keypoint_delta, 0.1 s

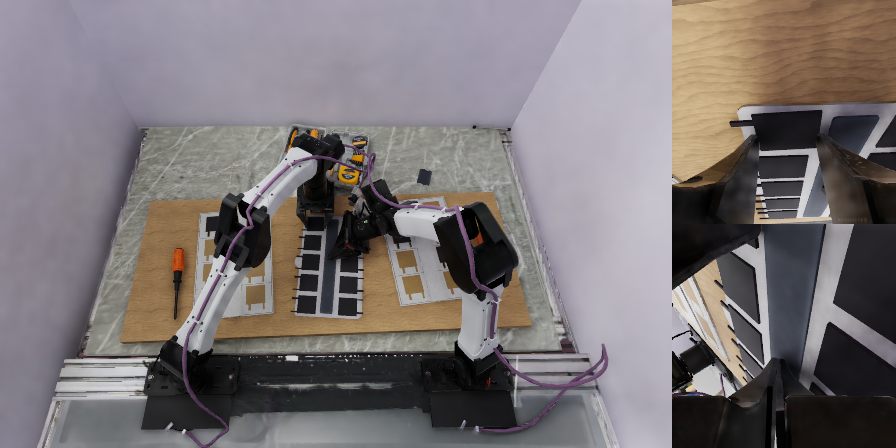R 10 932 456, -74 67 2, 67 74 -1, 0. L -35 932 550, 1 100 1, 100 -1 -1, 44. Camera 964, 2 86 50, 100 -2 0

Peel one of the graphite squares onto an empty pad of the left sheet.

R503505500505506502506505502 L500470498495498514516501515
